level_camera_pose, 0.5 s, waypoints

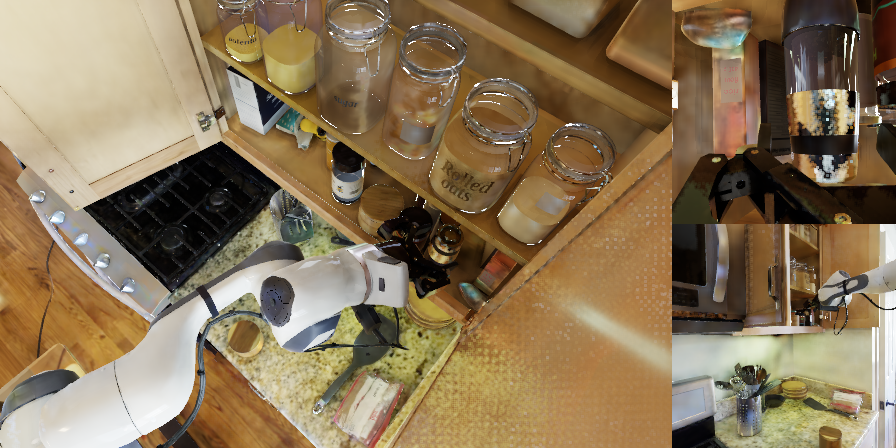R 191 738 333, 78 44 43, -47 -2 88, 78. Camera 1361, 1 89 46, 100 -1 0
R548684333578544543453498588078

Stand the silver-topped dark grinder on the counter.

R551685336580544542453500589078
